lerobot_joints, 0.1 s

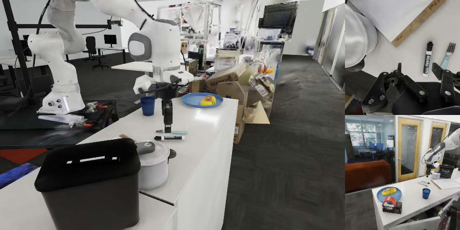R joints -43 33 4 -101 -2 134 -42, 510 -422 83, -1 0 -100, -3 100 0, 69. Camera 496 -1098 409, 5 92 -38, 100 -5 0
{"j1.pos": -43.5, "j2.pos": 32.9, "j3.pos": 4.3, "j4.pos": -100.9, "j5.pos": -2.0, "j6.pos": 134.0, "j7.pos": -41.9, "grip.pos": 82}

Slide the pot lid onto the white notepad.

{"j1.pos": -46.5, "j2.pos": 32.9, "j3.pos": 4.4, "j4.pos": -96.5, "j5.pos": -1.9, "j6.pos": 129.6, "j7.pos": -47.5, "grip.pos": 81}
